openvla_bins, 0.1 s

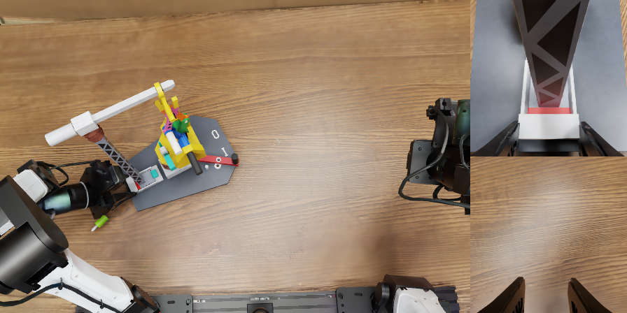R 327 0 689, 7 -13 99, 99 8 -6, 32. L -251 70 913, 71 -14 69, 46 83 -31, 42. Camera 900, -4 -33 -94

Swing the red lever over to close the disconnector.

128 128 128 128 128 128 88 129 126 129 128 129 129 0
